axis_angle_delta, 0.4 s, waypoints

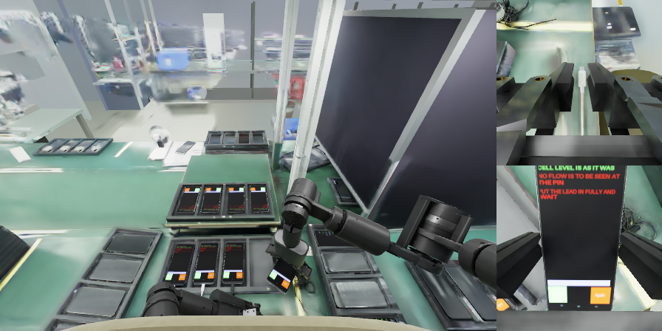R 450 -136 58, 14 -9 -99, -57 -82 -1, 73. L 285 -57 37, 1 -70 -71, -100 -3 1, 15. Base. Camera 113 0 753, 80 0 -61, 0 -100 0

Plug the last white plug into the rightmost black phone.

right position: 0.0 -0.1 0.0; rotation: 0.03 -0.03 -1.00 1.3; gripper: 6.3
left position: -0.1 -0.1 0.0; gripper: 1.7
base: 0.0 0.0 0.0
